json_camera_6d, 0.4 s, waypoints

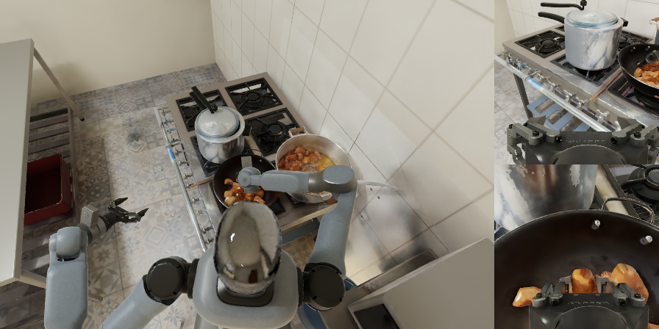R -16 50 1351, -9 -2 100, 99 -11 9, 38. L -445 158 1061, 34 -27 90, 90 37 -23, 103. Camera 1210, 2 -57 -82
{"right": {"position": [-0.016, 0.050, 1.351], "rotation": [-0.104, -0.994, -0.029, 0.990, -0.106, 0.092], "gripper": 0.038}, "left": {"position": [-0.445, 0.158, 1.061], "rotation": [0.273, -0.886, -0.375, 0.898, 0.374, -0.230], "gripper": 0.103}}

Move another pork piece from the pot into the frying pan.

{"right": {"position": [0.089, -0.015, 1.268], "rotation": [-0.148, -0.988, -0.038, 0.980, -0.152, 0.129], "gripper": 0.044}, "left": {"position": [-0.445, 0.158, 1.061], "rotation": [0.273, -0.886, -0.375, 0.898, 0.374, -0.230], "gripper": 0.103}}
